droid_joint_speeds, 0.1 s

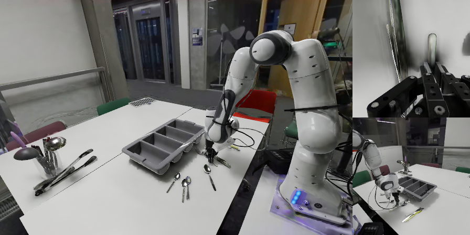R joints -5 22 -1 -148 2 171 14, 430 -48 13, 1 -1 -100, 36 93 0, 11. Camera 74 717 689, 56 -71 -42, -80 -60 -6

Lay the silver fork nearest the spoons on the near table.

[0.07, -0.34, -0.04, -0.10, -0.02, -0.23, 0.05, 1.00]
